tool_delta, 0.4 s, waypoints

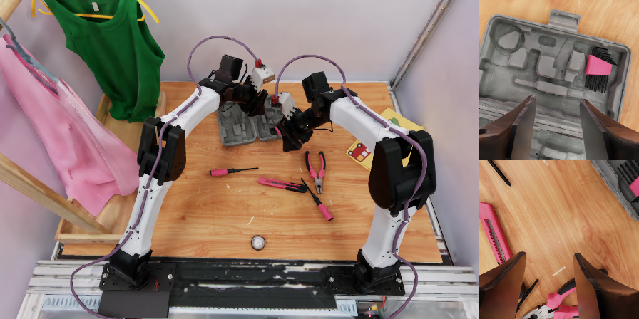R 138 749 501, -55 82 17, 50 15 85, 46. L 58 751 654, 76 56 32, 40 -2 -92, 41. Camera 854, -2 86 51, 100 2 0

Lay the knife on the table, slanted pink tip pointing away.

R436422521504476462501 L498500501499499500501
